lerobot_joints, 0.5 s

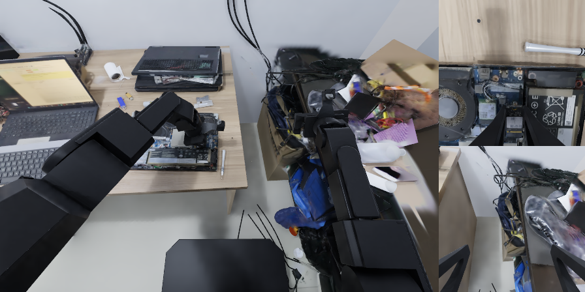R joints -6 9 0 -87 0 -1 35, 614 -278 158, 85 -11 -51, -3 -99 15, 99. L joints 42 -10 -45 42 -2 -64 -33, 583 85 38, 0 -27 -96, -100 1 0, 20. Torso joints 13. Base. Camera 218 27 655, 50 0 -87, 0 -100 0
{"right_j1.pos": -6.5, "right_j2.pos": 8.9, "right_j3.pos": -0.2, "right_j4.pos": -87.3, "right_j5.pos": -0.1, "right_j6.pos": -0.8, "right_j7.pos": 35.2, "right_grip.pos": 99, "left_j1.pos": 42.1, "left_j2.pos": -10.0, "left_j3.pos": -45.4, "left_j4.pos": 41.9, "left_j5.pos": -1.9, "left_j6.pos": -64.0, "left_j7.pos": -33.1, "left_grip.pos": 20, "t1.pos": 12.6, "forward.pos": 0.0, "left.pos": 0.0, "turn_left.pos": 0.0}

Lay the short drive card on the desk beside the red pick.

{"right_j1.pos": -6.5, "right_j2.pos": 8.9, "right_j3.pos": -0.2, "right_j4.pos": -87.3, "right_j5.pos": -0.1, "right_j6.pos": -0.8, "right_j7.pos": 35.2, "right_grip.pos": 99, "left_j1.pos": 42.1, "left_j2.pos": -9.3, "left_j3.pos": -44.9, "left_j4.pos": 42.6, "left_j5.pos": -1.5, "left_j6.pos": -64.3, "left_j7.pos": -32.9, "left_grip.pos": 7, "t1.pos": 12.6, "forward.pos": 0.0, "left.pos": 0.0, "turn_left.pos": 0.0}
